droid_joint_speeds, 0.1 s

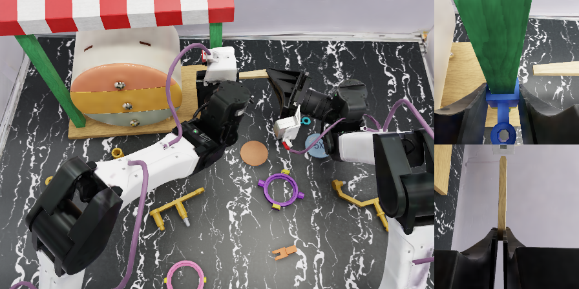R joints 8 129 67 63 -60 -88, 523 -98 143, 36 93 1, -1 0 100, 8. L joints -41 118 83 13 -44 -16, 487 25 152, 96 10 -26, 10 -99 1, 33. Camera -7 10 853, 44 1 -90, 3 -100 0

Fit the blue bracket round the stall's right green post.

[0.04, 0.00, 0.01, -0.01, 0.04, 0.00, 1.00, 0.01, 0.01, -0.01, 0.04, 0.00, 0.00, 1.00]
